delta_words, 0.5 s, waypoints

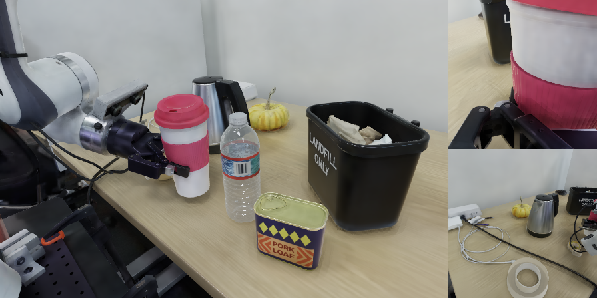R -74 252 456, 93 26 -26, -27 2 -96, 77. Camera 341, -3 45 89, 100 8 0

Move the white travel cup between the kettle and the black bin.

R right 1 up 14 near 8 tipnear 1 close 41
